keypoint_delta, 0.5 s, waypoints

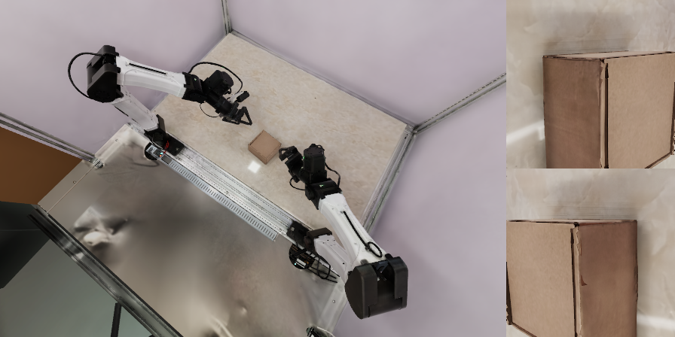R 136 701 256, -33 68 65, 52 71 -47, 93. L -43 699 423, 69 68 -25, 54 -71 -46, 94. Camera 819, 0 96 30, 100 0 0

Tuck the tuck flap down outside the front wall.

done
